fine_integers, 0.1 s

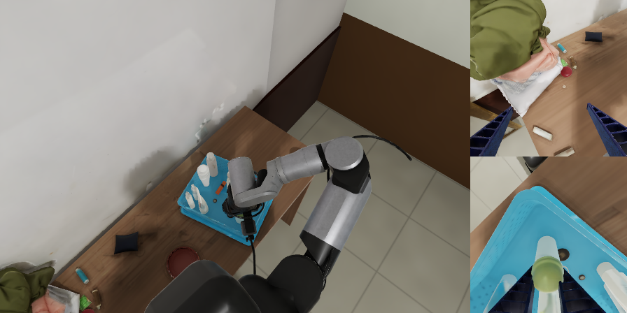R 273 -306 70, 0 0 -100, 53 85 0, 29. L 245 402 204, 73 -35 -59, -43 -90 0, 103. Camera 25 -61 1063, 37 -34 -87, -70 -71 -2
27281,-30572,6987,8697,30139,20,2925,24520,40205,20393,25698,-5736,13098,10340

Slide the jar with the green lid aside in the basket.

27267,-30568,6987,8685,30156,27,2267,24520,40205,20393,25698,-5736,13098,10340
